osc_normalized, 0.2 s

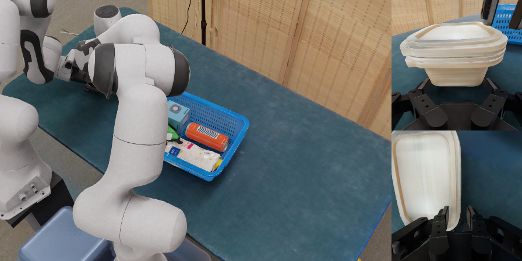R 444 279 114, 6 17 -98, -85 -50 -13, 30. L 476 341 18, 51 -78 -36, -84 -54 -1, 81. Camera -243 -624 1204, 49 38 -79, 61 -79 0

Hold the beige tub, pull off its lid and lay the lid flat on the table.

[0.002, 0.007, -0.034, 0.000, 0.000, 0.000, 0.29, 0.000, 0.000, 0.000, 0.000, 0.000, 0.000, 0.03]
